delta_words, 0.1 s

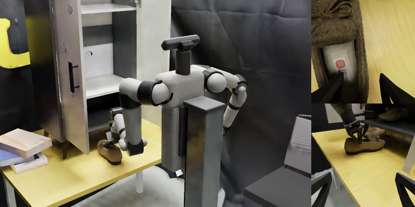R 114 818 1814, -99 8 -8, -8 -1 100, 89. L -205 888 1769, -3 91 40, 94 -11 31, 49. Base. Camera 968, 0 34 94, 100 0 0

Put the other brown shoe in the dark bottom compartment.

R right 0 tipaway 0 open 1 L right 2 down 17 away 4 tipnear 1 tipright 1 open 1
